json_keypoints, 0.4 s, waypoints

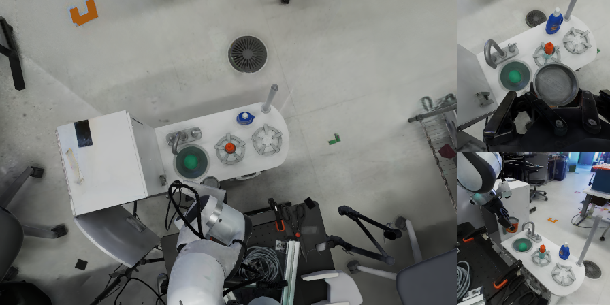R 473 103 281, 46 -21 -87, -41 -91 0, 63. Camera 497 21 1503, 7 -1 -100, -19 -98 -1
{"arm": {"points": [418.1, 128.0, 385.4, 489.7, 141.4, 281.3, 455.8, 65.2, 281.6]}}

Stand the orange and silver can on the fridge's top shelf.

{"arm": {"points": [368.8, 207.7, 393.8, 438.1, 238.1, 298.2, 441.6, 195.1, 296.9]}}
